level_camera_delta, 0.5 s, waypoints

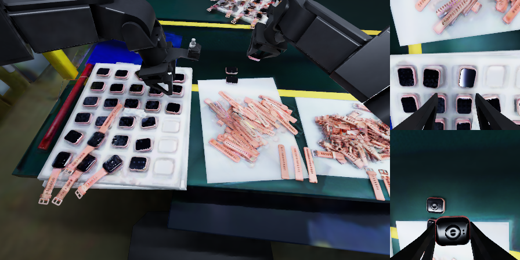R 205 377 519, -23 91 33, 97 25 -3, 43. L -68 345 344, 24 97 3, -7 4 -100, 48. Base. Camera 464, 0 86 51, 100 0 0

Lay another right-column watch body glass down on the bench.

R509532506501503483489 L507521488498505515501 B500500500
